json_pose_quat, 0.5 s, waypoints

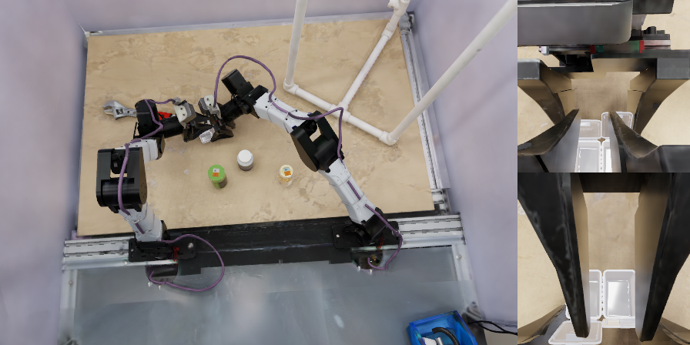R 362 154 23, -30 84 -44, 94 33 -1, 55. L 370 152 79, 32 -92 -21, -95 -33 0, 24. Camera -123 19 1215, 27 -1 -96, -6 -100 -1
{"right": {"position": [0.362, 0.154, 0.023], "rotation": [0.434, -0.492, -0.692, -0.301], "gripper": 0.055}, "left": {"position": [0.370, 0.152, 0.079], "rotation": [0.366, 0.634, -0.451, 0.510], "gripper": 0.024}}

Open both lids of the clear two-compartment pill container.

{"right": {"position": [0.366, 0.152, 0.023], "rotation": [0.436, -0.498, -0.685, -0.305], "gripper": 0.048}, "left": {"position": [0.363, 0.169, 0.087], "rotation": [0.373, 0.634, -0.450, 0.507]}}
